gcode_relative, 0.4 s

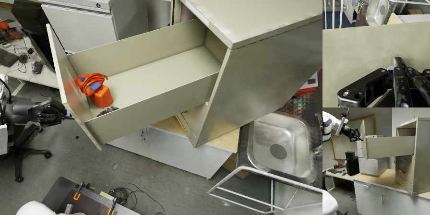R 336 -83 609, 50 -66 -56, -32 46 -83, 0. Camera 168 -448 1099, 51 22 -83, 39 -92 -1

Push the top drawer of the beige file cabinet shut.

G91 G1 X28.7 Y-26.0 Z-0.2 A-0.4 B-0.2 C0.5 S0.0
